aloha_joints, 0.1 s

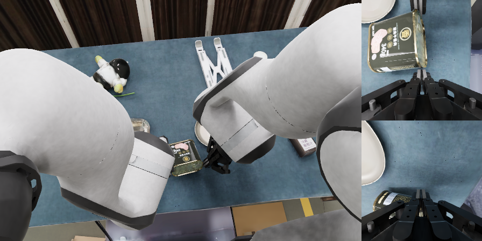R joints 0 -1 20 -167 75 155 -13, 278 -121 53, -4 42 -91, -99 -11 -1, 1. L joints -28 5 -20 -160 -110 169 100, 258 10 53, 7 -38 -92, -99 -11 -3, 1. Camera 4 -16 824, 49 -4 -87, -10 -100 -1
[-0.487, 0.083, -0.345, -2.786, -1.916, 2.954, 1.745, 0.02, 0.004, -0.019, 0.343, -2.918, 1.305, 2.700, -0.234, 0.02]

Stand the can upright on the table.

[-0.478, -0.004, -0.352, -2.833, -1.826, 2.908, 1.641, 0.00, 0.000, -0.106, 0.339, -2.954, 1.235, 2.634, -0.150, 0.00]
